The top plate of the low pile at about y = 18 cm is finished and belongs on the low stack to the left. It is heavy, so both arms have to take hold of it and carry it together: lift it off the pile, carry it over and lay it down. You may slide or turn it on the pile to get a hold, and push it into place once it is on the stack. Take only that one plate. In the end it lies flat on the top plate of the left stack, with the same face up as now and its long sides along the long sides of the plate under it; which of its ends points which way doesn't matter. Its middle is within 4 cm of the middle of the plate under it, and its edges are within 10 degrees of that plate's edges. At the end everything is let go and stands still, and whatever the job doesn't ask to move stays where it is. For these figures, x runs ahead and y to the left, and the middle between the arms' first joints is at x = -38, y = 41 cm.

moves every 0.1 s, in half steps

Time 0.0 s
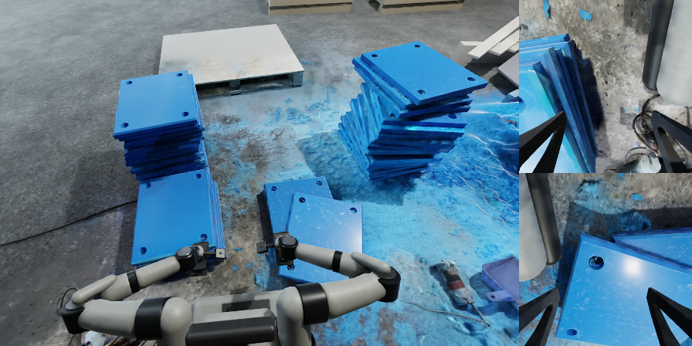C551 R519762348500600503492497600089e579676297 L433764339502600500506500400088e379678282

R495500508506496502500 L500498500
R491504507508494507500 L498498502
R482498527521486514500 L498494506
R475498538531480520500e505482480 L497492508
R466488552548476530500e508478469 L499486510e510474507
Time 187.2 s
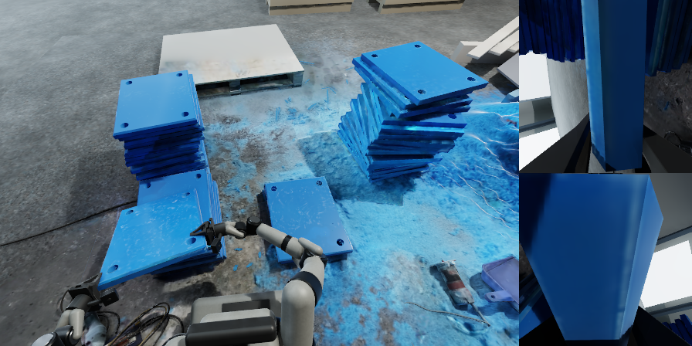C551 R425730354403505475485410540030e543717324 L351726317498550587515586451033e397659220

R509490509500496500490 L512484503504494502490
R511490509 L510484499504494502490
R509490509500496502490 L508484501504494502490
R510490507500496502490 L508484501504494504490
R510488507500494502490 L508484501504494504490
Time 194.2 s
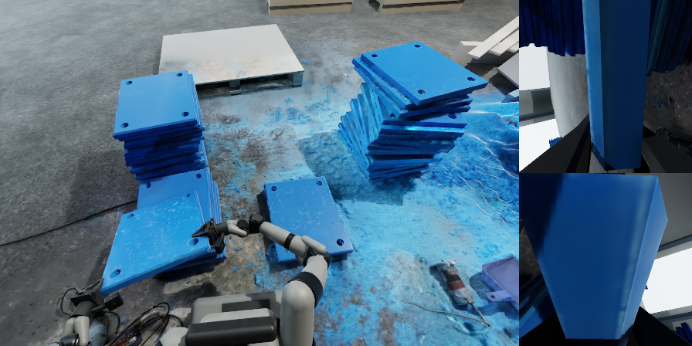C551 R428727351405508471481409537031e546714324 L355725312493549587519586453031e403657215

R486440477501500518490 L505572462474506494490
R486440477503500518490 L505574460474506494490
R486440477503500516490 L505574460474506494490
R484440477503500516490 L505572460474506494490
R484440479503500516490 L505572460474506494490
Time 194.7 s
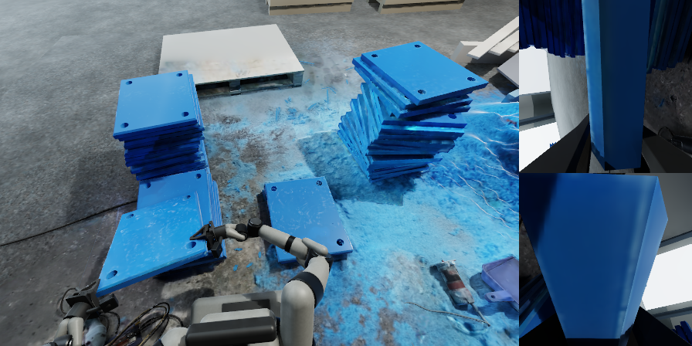C551 R427727348404508474482409538031e547714323 L352725312495549587517586453031e401657217

R486444479501498516490 L505570462476506494490
R487446481501498516490 L507568466476506496490
R489450489501500516490 L508562469478504496490
R490454493501502514490 L508560471478504496490
R490456497501502514490 L508554475480504497490
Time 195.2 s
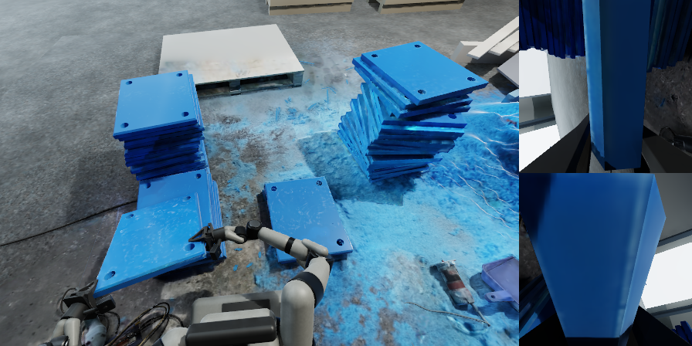C551 R426728347403508475483409538031e548715322 L351725311497549587517586452031e399657219

R492460501499504512490 L508550479482504499490
R494466502499504512490 L507544480484502499490e498508496
R494470500499502510490 L505538484484502501490e500510496
R494476500499502510490 L503534486486502501490
R494480502499502508490e498510498 L501530488488502501490
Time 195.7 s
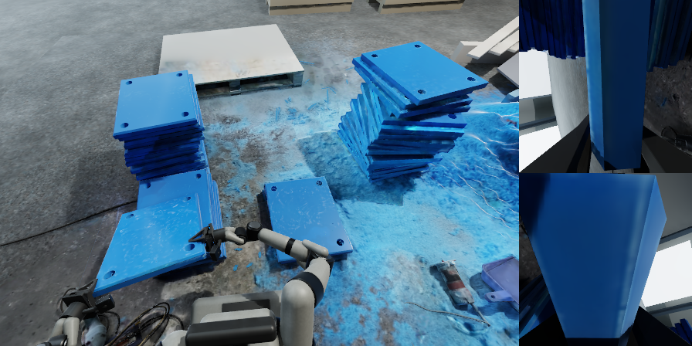C551 R426728347403506476484410540031e548716322 L350725312497549587515586452031e400658218

R494486502500502506490 L501524492490502501490
R494490500 L498518494492502501490
R496494500500504504490 L498514496494502502490
R496498500498504502490 L498510498496502504490
R496500500 L498508500
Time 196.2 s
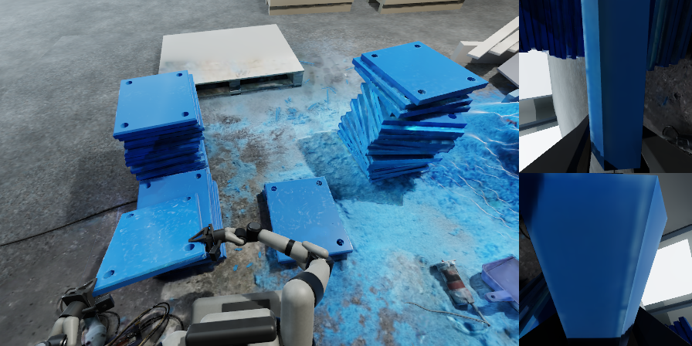C551 R426728347403505477486410540031e548717321 L350724312497549587514587452031e399658218

R498502498 L498506500
L498506500e500510494
L498506498e500510494
L500508498
L500510498
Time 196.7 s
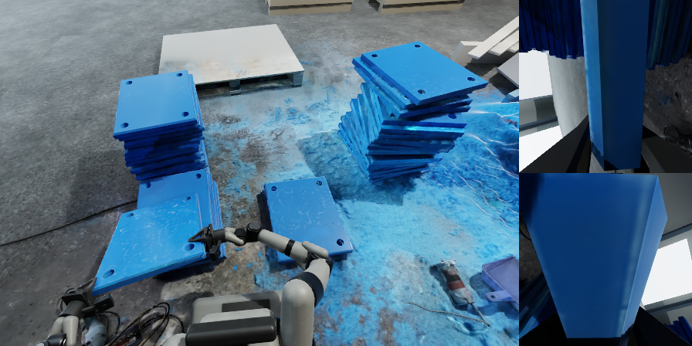C551 R425728347403505477486410541031e548717321 L350724312497549587514586452031e400659217

L500510498
L500510496
L500508496
L500508496
L500508498
L500508498
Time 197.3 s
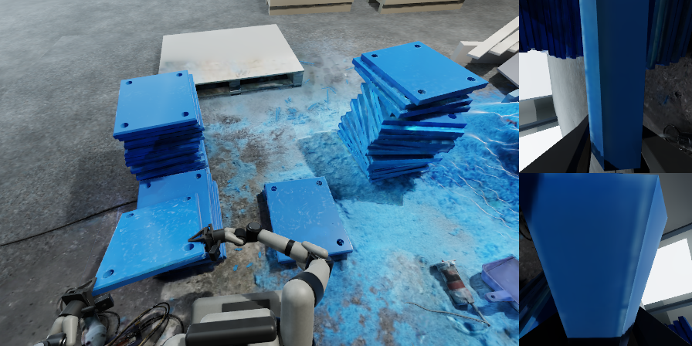C551 R425728347403504478486410541031e548717321 L349724313496550587513586451031e399659217

L502506496
L502506496
L502506496
L502506496
L502506496
L502506496
L502506498
L502504498
L502506498
L502504498
L502504498
L502504498
L502504498
L502504498
L502504498
L502504498
R502504504 L504502502502500500490
R503504512 L506500506
R505504518502500500490 L507498509504500500490
R506502527 L509494513
R506502533504504500490 L509492519506500500490
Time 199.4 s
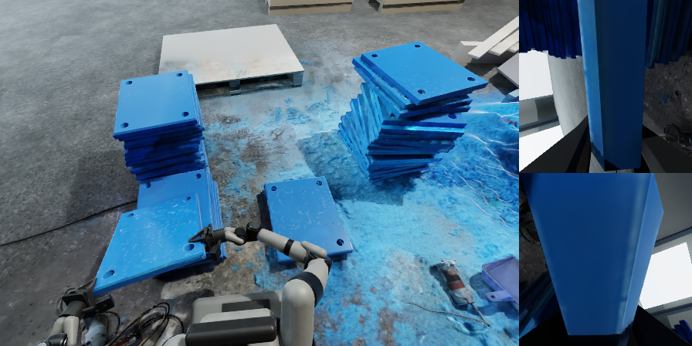C551 R425728347403503475486409540031e546718322 L349725312496549587512586451031e399660217

R507502541504506500490 L506490521506500500490
R509502547504508500490 L508488527508502501490
R508502551504510498490 L512484531508502501490
R510502553504510498490 L514482533510502499490
R500500500500500500490 L500500500500500500490
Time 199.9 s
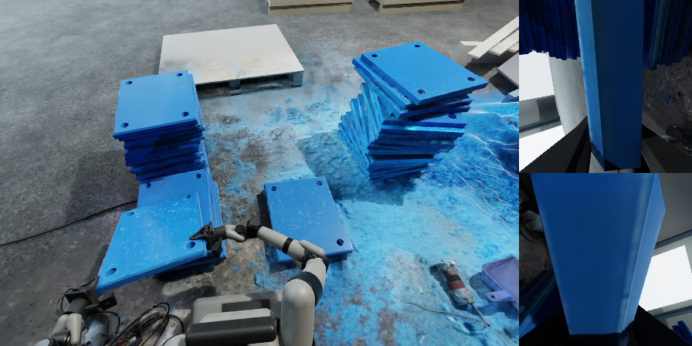C551 R426729349404502473487409539031e545718323 L350725314496549587511587452031e399660218

R500500500 L500500500
hold
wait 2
R500500504 L498494504502500500490
R497502510502502500490 L495492508504502500490
R497502516 L493490512
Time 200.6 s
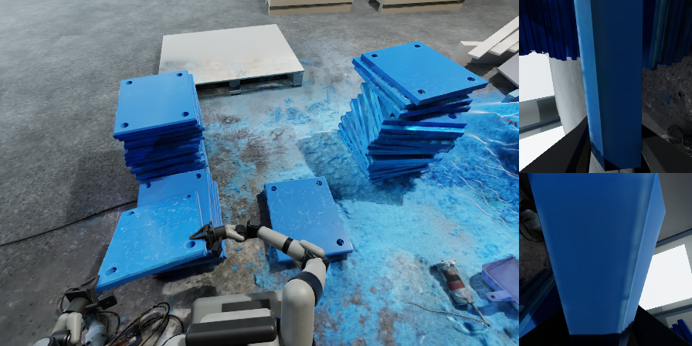C551 R426729350404502474487409539031e544718323 L350725315496549587510587451031e398659218

R499502520 L491488513506502500490
R498502524502506500490 L493486516508502501490
R500502528504508500490 L495484520508502501490
R499502534504508500490 L496480522508502501490
R501502540502510498490 L498478526510504501490
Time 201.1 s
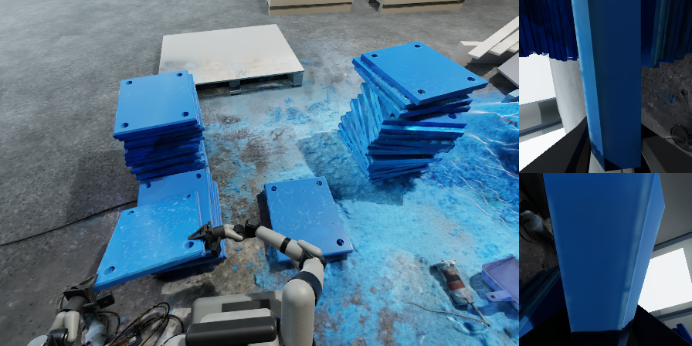C551 R424729350404501472488408538031e542719323 L348725316497549587508587451032e396659221

R501500542502512498490 L498478528510504499490
R501502544502512498490 L498476530510504499490
R503502546502514498490 L498476532512502499490
R503504546502514498490 L498476532512502499490
R501504544502512498490 L498476530512502497490
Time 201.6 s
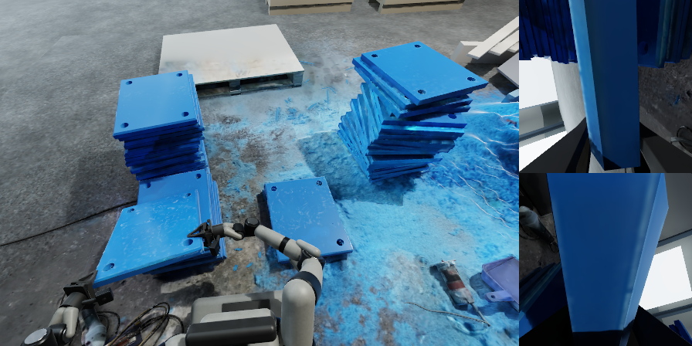C551 R423729352403501474489408538032e541719323 L347725319499549587506587451032e394657226

R501504544502512498490 L494476532510502497490
R499504542502512496490 L492476531510502499490
R499502540502512496490 L492476531512502499490
R499504542502512496490 L492476533512502499490
R501502542502514496490 L491476535510502499490
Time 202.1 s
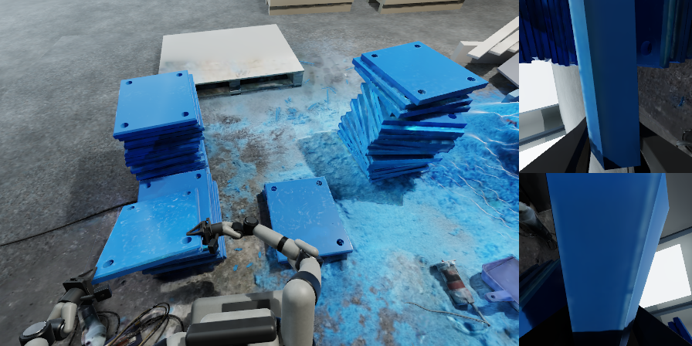C551 R422729355403501476490408538031e539720324 L345725323502549587505587451032e391656232

R503502544502512498490 L493474536510500499490
R505502542502510498490 L495474534510500499490
R505502542502510498490 L497474534512500497490
R505502540502510496490 L495474534512500497490
R507502543502510496490 L497474534512498497490
